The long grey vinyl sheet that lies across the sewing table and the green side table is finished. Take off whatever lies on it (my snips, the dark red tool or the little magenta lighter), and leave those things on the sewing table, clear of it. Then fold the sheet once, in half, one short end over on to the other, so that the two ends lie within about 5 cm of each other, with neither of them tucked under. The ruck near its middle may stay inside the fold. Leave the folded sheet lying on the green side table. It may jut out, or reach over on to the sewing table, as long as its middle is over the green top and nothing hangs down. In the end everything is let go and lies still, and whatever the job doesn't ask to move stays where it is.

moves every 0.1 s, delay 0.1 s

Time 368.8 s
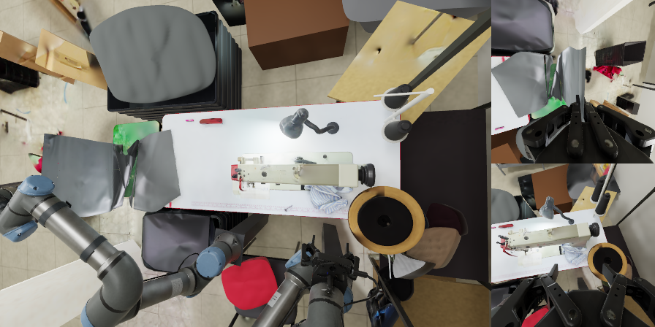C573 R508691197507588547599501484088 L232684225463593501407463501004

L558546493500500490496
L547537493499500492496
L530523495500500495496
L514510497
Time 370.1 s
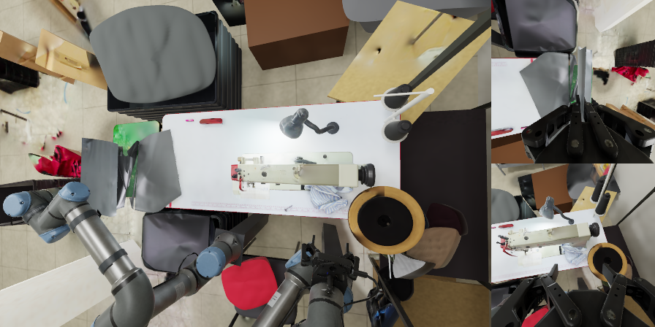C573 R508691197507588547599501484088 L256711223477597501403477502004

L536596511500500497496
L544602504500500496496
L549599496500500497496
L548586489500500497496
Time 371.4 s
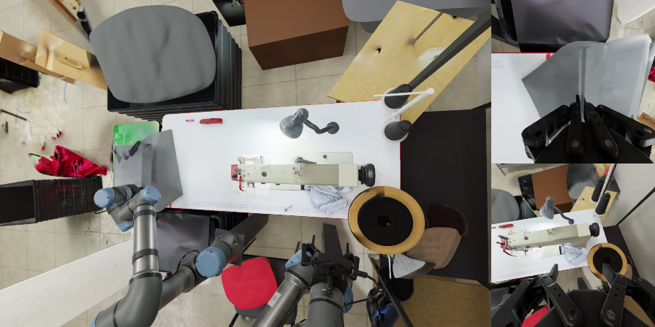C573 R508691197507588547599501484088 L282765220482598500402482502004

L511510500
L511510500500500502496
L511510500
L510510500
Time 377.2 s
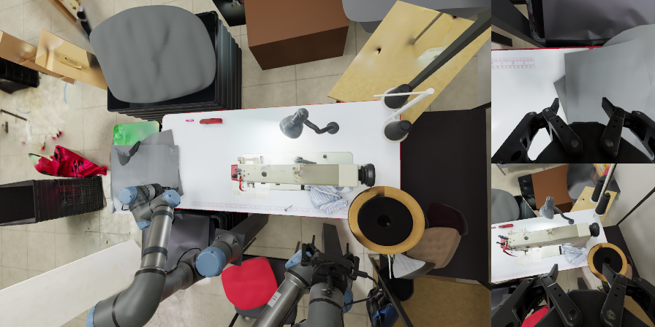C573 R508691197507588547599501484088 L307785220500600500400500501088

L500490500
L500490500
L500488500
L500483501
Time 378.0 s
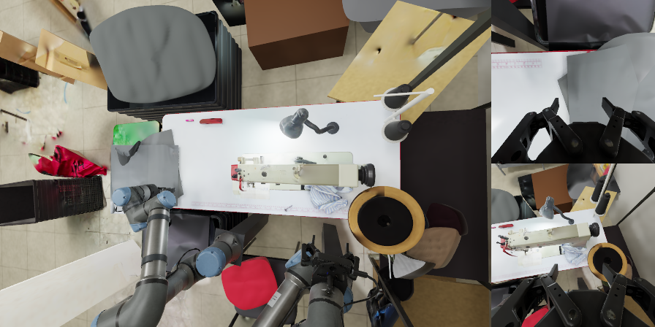C573 R508691197507588547599501484088 L308776220500600500400500501088

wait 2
L497496503
L490485509
L479469518
L470454524
L463441526
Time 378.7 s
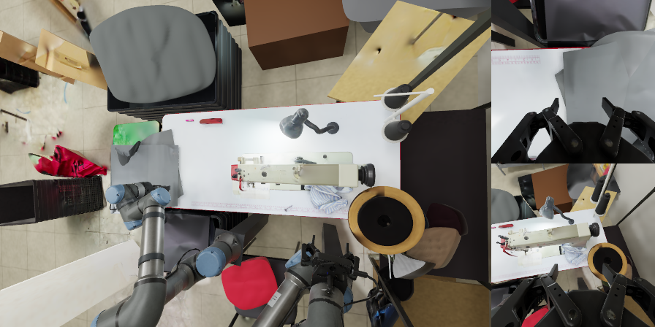C573 R508691197507588547599501484088 L302767226500600500400500501088

L460431525
L460425521
L463424515
L468428508
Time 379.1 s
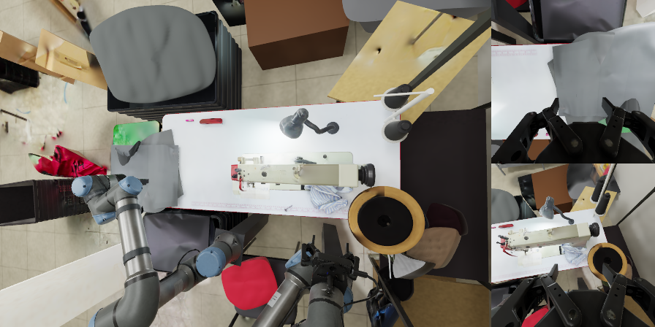C573 R508691197507588547599501484088 L288740234500600500400500501088

L474436503
L482450500
L489469499
L495487499
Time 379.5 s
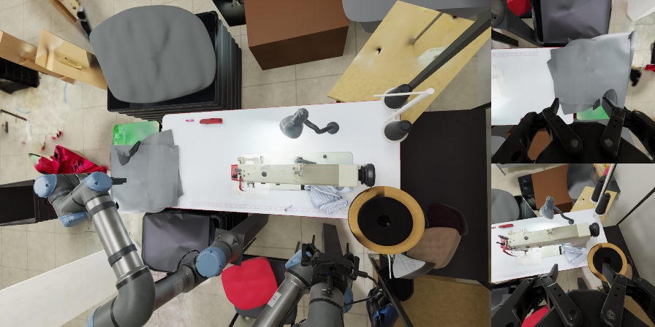C573 R508691197507588547599501484088 L280720235500600500400500501088

L498498500
hold
hold
hold
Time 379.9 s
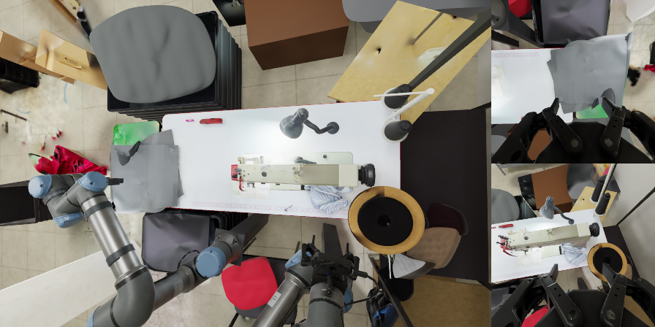C573 R508691197507588547599501484088 L280719235500600500400500501088

hold
hold
hold
hold
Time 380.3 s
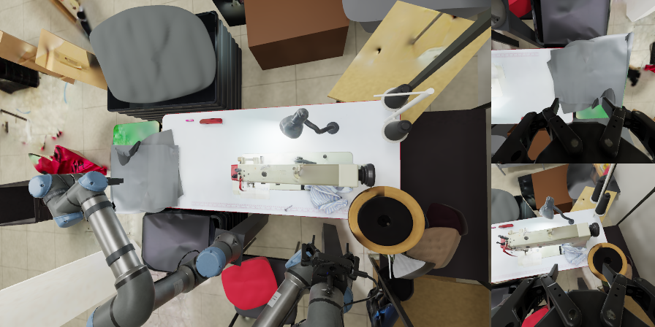C573 R508691197507588547599501484088 L280720235500600500400500501088

hold
hold
hold
hold
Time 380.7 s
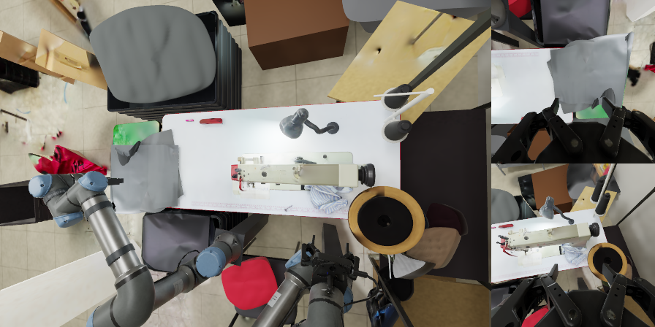C573 R508691197507588547599501484088 L280720235500600500400500501088

hold
hold
hold
hold
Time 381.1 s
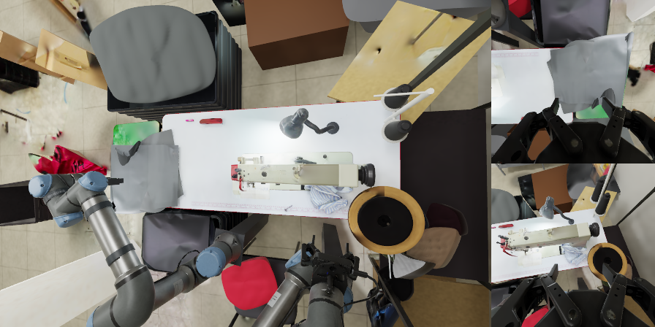C573 R508691197507588547599501484088 L280720235500600500400500501088

done
